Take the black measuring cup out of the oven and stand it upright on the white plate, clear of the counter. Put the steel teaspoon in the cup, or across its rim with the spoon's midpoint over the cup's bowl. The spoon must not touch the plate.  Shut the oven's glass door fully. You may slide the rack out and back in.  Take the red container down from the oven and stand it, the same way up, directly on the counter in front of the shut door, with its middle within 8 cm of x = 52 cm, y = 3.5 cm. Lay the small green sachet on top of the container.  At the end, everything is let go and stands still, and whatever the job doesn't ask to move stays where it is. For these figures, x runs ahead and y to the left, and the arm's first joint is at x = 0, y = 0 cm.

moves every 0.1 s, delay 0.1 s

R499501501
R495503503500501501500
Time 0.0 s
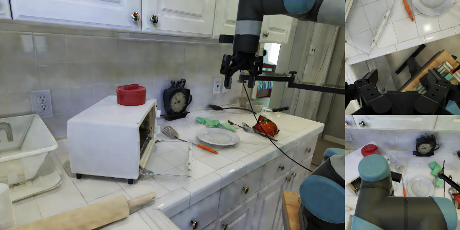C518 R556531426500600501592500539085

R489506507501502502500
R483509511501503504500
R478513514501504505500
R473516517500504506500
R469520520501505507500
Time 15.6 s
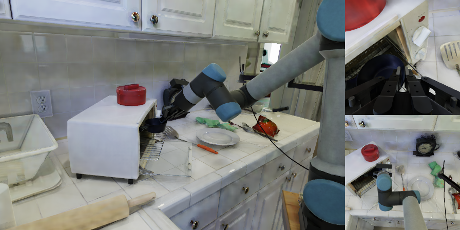C518 R495574465441573535568521570005

R502501500
R502501500
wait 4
R509503509500503499495
R534510532500512499495
R571519560500524499495
R606526577500535500495
R629529577500541500495
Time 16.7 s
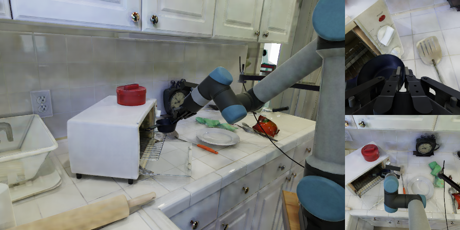C518 R511578478450573546580521556005

R638528564500543500495
R633524545501540500495
R610518526501533500495
R572511512501522501495
R533505504501510501495
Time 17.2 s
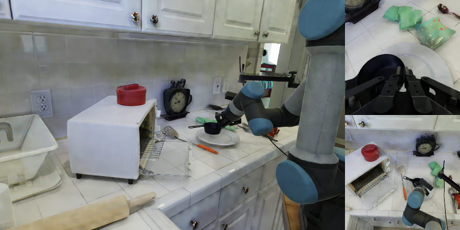C518 R570590501486573567598520498005

R508501501
hold
hold
hold
R500504501
R500508501
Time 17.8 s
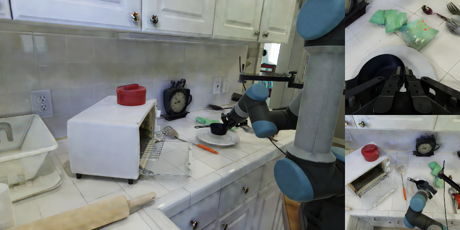C518 R572590501487572568598521496005

R500511500
R499512500
R499512500
R500511500
R500509499
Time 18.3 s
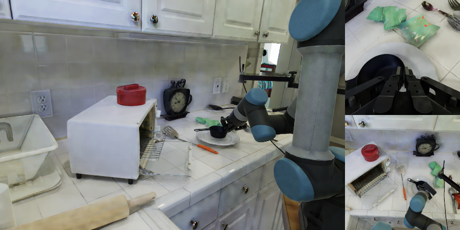C518 R572595502487572568598521496005

R500508499
R499506500499500500520
R500504500499500500520
R500502499499500500520
R500501499500500500511
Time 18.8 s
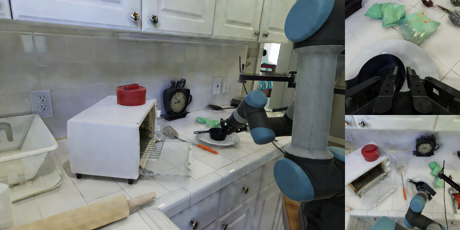C518 R572597502487573567598521496020

R500497496
R501493493
R501489490501499499500
R501488490501498498500
R501487492504493495500
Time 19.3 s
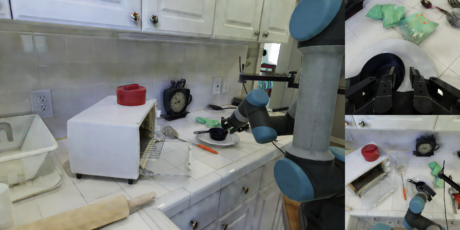C518 R573594499487572568598521497025

R501486494506489492500
R500486495509485489500
R500485496509485488500
R500487497508487490500
R501489498507489492500
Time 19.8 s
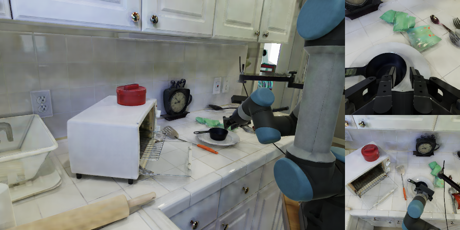C518 R573588497484567573598506516025

R501494499504494496500
R501497500502497498500
hold
hold
R497499499500500502500
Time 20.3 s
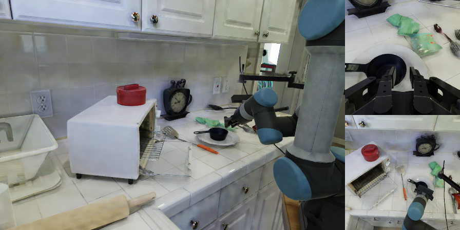C518 R573586496482565574597500524025

R488500497499499505500
R475501493498498511500
R460502488496497516500
R449501483493496521500
R439501476490495524500
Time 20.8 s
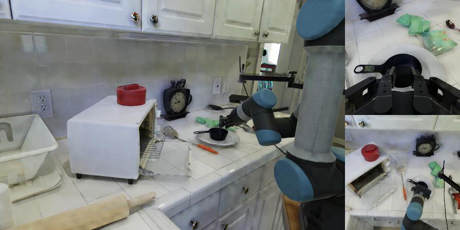C518 R561587493468563571595518526025

R434501469488494527500
R430501462485493528500
R431500455482493528500
R432498449479492527500
R436497444477491525500
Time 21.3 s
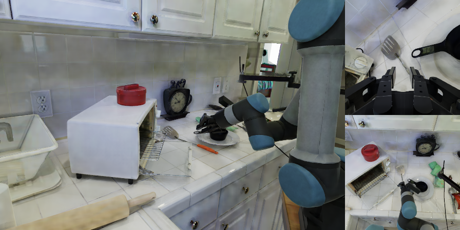C518 R534587478438558553577558526025

R442496442476490522500
R450495442475491519500
R458495444476491516500
R465496448478492513500
R473496456482493510500
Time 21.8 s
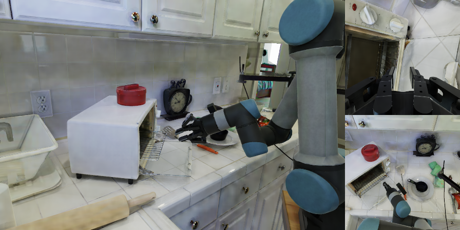C518 R509585450414548520549587504025

R481497466486495507500
R489498479492496504500
R494500490496498502500
R498500497
hold
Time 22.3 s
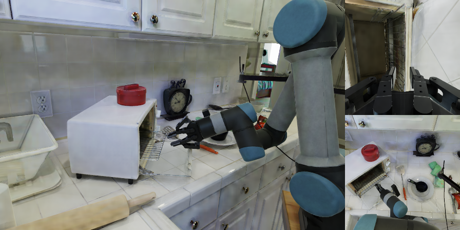C518 R504584441411544510543590495025

hold
hold
R495503500
R492506500
R489508501
R489508501
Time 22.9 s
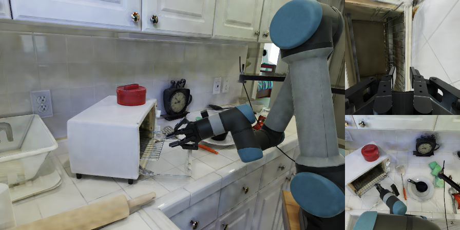C518 R502586441411544509543590495025

R488508501
R488508501
R489507501
R489507501
R492504500500500500475
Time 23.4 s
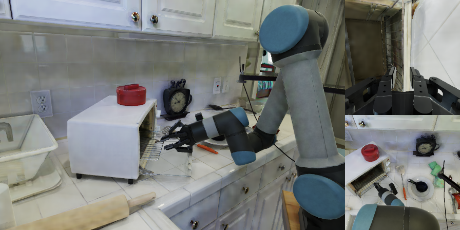C518 R497589442411544509543590495025

R495502500500500500475
R498500500500500500475
R499501500500500500489
R496500500500500500491
R492500500500500499491
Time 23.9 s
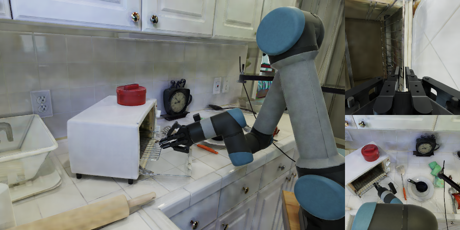C518 R495589442410543509543590495009

R488500501500500499491
R486501501
R485501501
R485501501
R486502501
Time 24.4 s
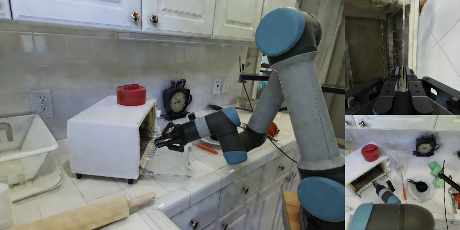C518 R490589442411544510544590496009

R486502501
R485502501
R485501501
R485501501
R485500501
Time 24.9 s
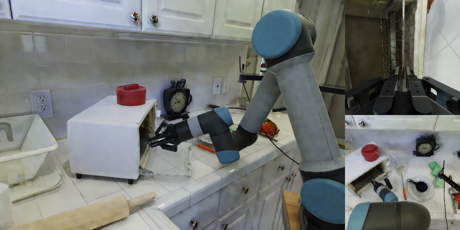C518 R484589443411544510544590495009

R485500501
R486500501
R491501500500500500515
R495502500500500500515
R499502500500500500515
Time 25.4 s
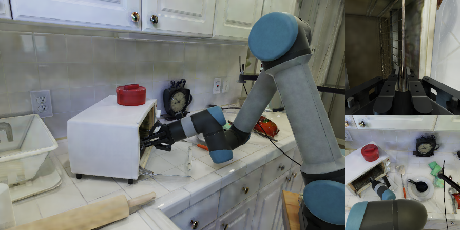C518 R478589444411544510544590495012

R499501500500500501508
R503498499
R507497499
R507497499
R508496500
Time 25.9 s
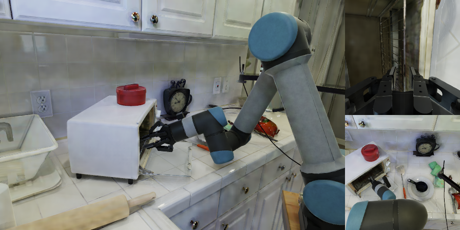C518 R480589443411544510543590495024

R509494500
R511491500500500500491
R509489499500500500491
R508488500500500499483
R507488500500500499491
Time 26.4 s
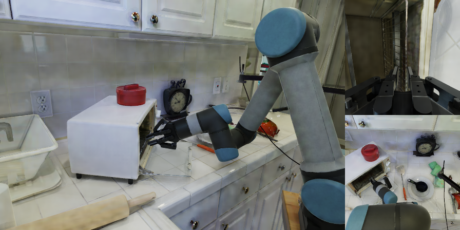C518 R483585443411544509543590495015

R507488500500500500485
R507489500500500500493
R505493500500500500493
R503496501
R501499500
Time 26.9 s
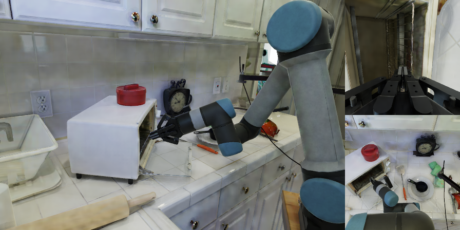C518 R485581442411544509544590495001

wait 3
R501501498502500500499
R503505492506499498499
R507509483513498495499
R512513474520496492499
R518515467526495490499
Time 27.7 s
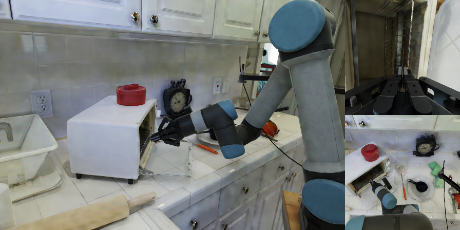C518 R487584439412546513547588505001

R524516463530493489499
R530515460533492487499
R536513461535491485499
R542510462536491484499
R546507466536491483499
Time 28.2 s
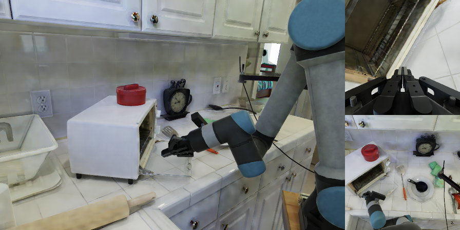C518 R502591421422554530561559553001

R548503470535491484499
R547500475532491484499
R544498480528492486499
R539497485523493487499
R530497489518495490499
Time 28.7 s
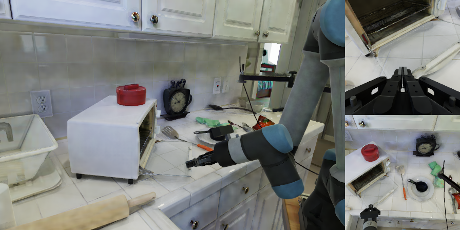C518 R523592410430554547561511579001

R519497494511497494499
R508498497505499498499
R502499499
hold
hold
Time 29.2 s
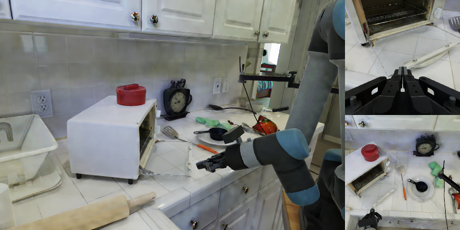C518 R528591409432553550559500581001

hold
R499505499
R499510499
R500515500
R500516500
R500517500
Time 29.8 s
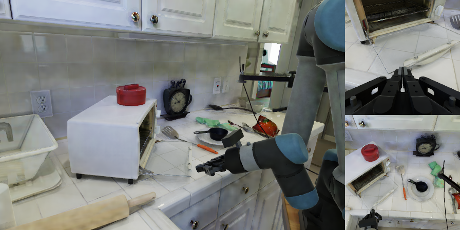C518 R527594408431553550559500581001

R500517500
R499516500
R497516500
R492512501
R488509501
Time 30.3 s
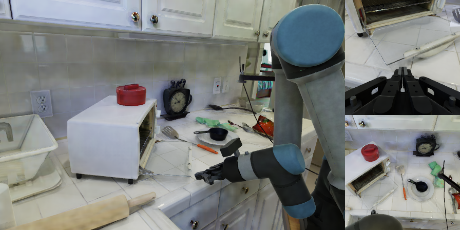C518 R527601408432553550559500581001

R485503501
R485502501
R486496501
R488493501
R492487501
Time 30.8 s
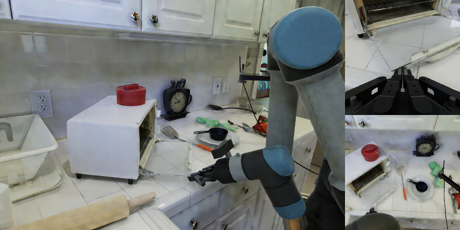C518 R521602409432553550559500581001

R495485501
R496483500
R496483500
R495482500
R495482501
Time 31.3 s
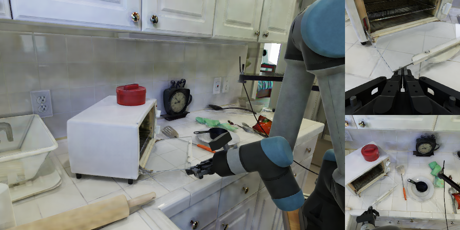C518 R519596409432554550559500581001

R495482501
R495483500
R494483500
R493483501
R493483501
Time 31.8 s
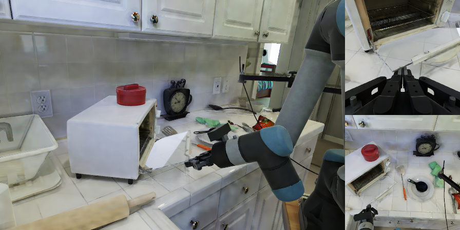C518 R518589409432553550559500581001

R493484501
R492484501
R491484501
R491484501
R491484501
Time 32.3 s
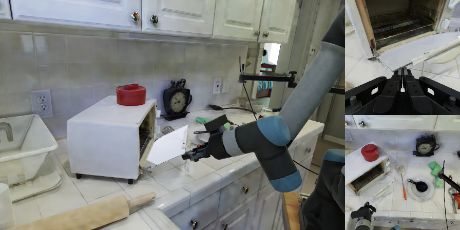C518 R515583410432553550559500581001

R490484501
R489484501
R489485501
R489486501
R489486501
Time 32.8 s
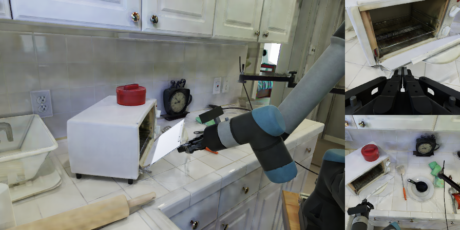C518 R511577410432554550559500581001

R488486501
R487486501
R487487501
R487487501
R487488501
